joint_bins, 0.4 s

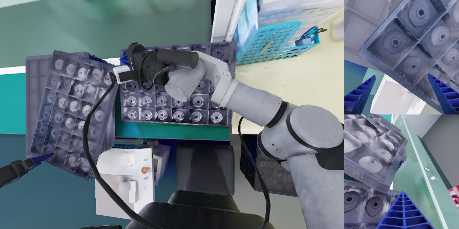R joints -76 -12 61 -61 -84 19 -153, 486 277 244, 29 90 -32, 82 -6 58, 0. L joints 69 72 65 -87 112 80 101, 117 611 255, 25 -10 -96, 45 -87 20, 103. Camera 295 -2 721, -1 20 -98, -1 -98 -20

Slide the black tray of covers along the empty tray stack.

119 126 149 121 150 115 169 0 127 134 128 124 128 125 119 255
